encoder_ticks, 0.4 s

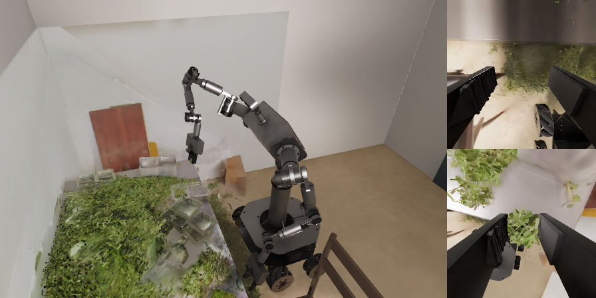R joints 72 55 -41 -107 100 59 76, 577 -236 89, 22 6 -97, 23 -97 -1, 38. L joints 69 101 -102 -81 13 43 -17, 464 444 -338, 35 0 -94, -2 -100 0, 72. Base. Camera 960 1337 1273, -29 -77 -56, -93 36 0
2865,2677,1583,832,3188,2716,2909,38,2834,3201,890,1124,2191,2539,1858,72,0,0,2048

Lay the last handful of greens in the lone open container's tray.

2873,2675,1581,847,3210,2710,2866,36,2834,3201,890,1124,2191,2539,1858,72,0,0,2048
